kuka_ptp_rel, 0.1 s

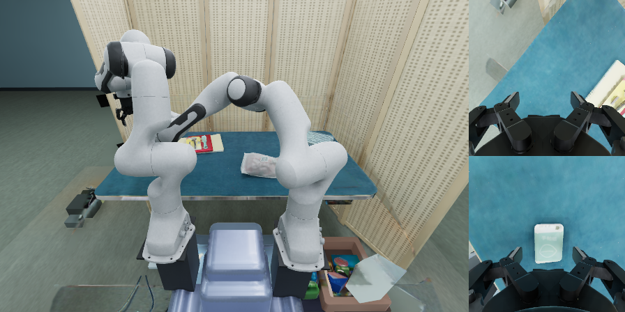R joints 33 50 34 -88 -32 128 -41, 347 358 48, -1 0 -100, 96 -29 -1, 85. L joints 6 21 31 -103 -12 121 -49, 534 596 222, 0 0 -100, 71 -71 0, 85. Camera -593 -40 728, 85 5 -53, 6 -100 0

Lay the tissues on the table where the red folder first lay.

R: PTP_REL {A1 0.03, A2 -0.01, A3 -0.04, A4 0.01, A5 0.05, A6 0.01, A7 -0.04}
R: GRIP(84.6)
L: GRIP(85.0)
